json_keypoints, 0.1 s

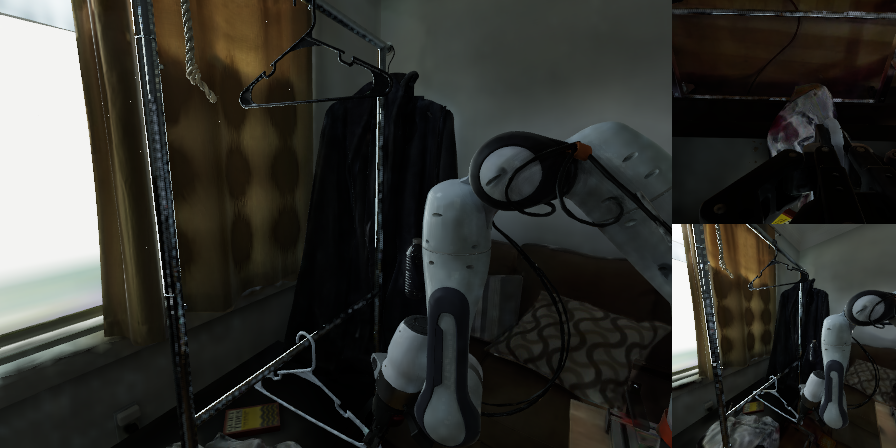R 499 51 209, 30 2 -95, -7 100 0, 6. Camera 185 595 838, 59 -78 -19, -80 -60 -1
{"arm": {"points": [463.0, 48.3, 323.1, 500.2, 37.6, 208.8, 498.4, 63.8, 208.8]}}

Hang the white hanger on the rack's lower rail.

{"arm": {"points": [457.4, 53.4, 316.3, 494.7, 45.6, 202.0, 493.5, 65.7, 202.0]}}
